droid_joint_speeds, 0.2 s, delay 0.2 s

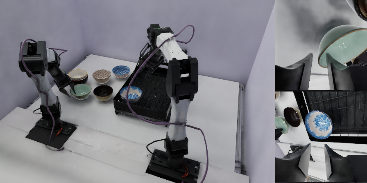R joints 33 94 100 -68 -5 52, 281 -64 252, 34 32 -88, -21 -89 -41, 29. L joints 30 81 45 -47 18 -23, 215 353 55, 26 -22 -94, 74 -59 34, 30. Camera -584 -359 820, 75 29 -60, 36 -93 0

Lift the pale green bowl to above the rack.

[0.00, 0.00, 0.00, 0.00, 0.00, 0.00, 0.65, 0.00, 0.00, 0.00, 0.00, 0.01, -0.01, 1.00]
